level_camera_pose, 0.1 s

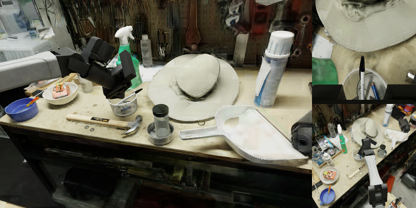R -161 390 615, 48 71 52, 23 47 -85, 20. Camera 468, -4 58 81, 100 8 0
R460597404548571552523547415020

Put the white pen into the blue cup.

R462600407550570551520547414020
